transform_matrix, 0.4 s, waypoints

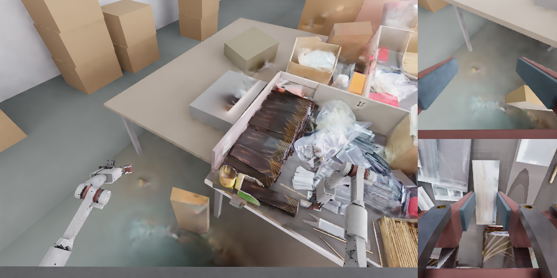R 513 -498 32, 0 0 -100, -94 34 0, 30. L 648 411 159, 75 3 -66, 3 -100 0, 78. Base. Camera 115 -2 955, 66 0 -75, 0 -100 0
right matrix: -0.341 -0.940 0.002 0.513 -0.940 0.341 0.000 -0.498 0.000 -0.002 -1.000 0.032; gripper: 0.030
left matrix: 0.658 0.033 0.752 0.648 0.018 -0.999 0.028 0.411 0.753 -0.005 -0.658 0.159; gripper: 0.078
base: 0.000 0.000 0.000

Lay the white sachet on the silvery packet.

right matrix: -0.343 -0.939 0.001 0.513 -0.939 0.343 0.001 -0.498 -0.001 -0.001 -1.000 0.043; gripper: 0.028
base: 0.000 0.000 0.001
